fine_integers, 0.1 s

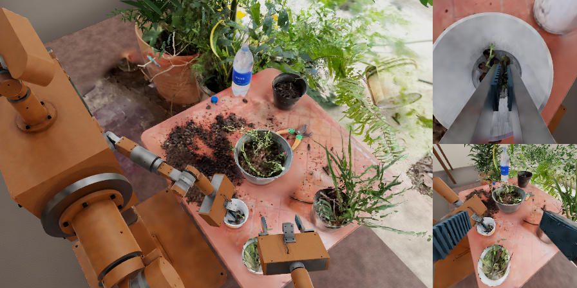R 386 -343 297, 44 75 -50, 86 -50 0, 88. L 345 -185 42, 27 -41 -87, -82 -57 2, 7. Camera 67 -482 1189, 30 43 -85, 82 -57 0
38611,-34269,29651,-20476,-11792,-11807,8800,34499,-18497,4227,25038,-12960,6413,682

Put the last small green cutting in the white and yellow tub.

38624,-34282,29632,-20477,-11790,-11807,8800,34506,-18506,4249,25034,-12957,6418,659
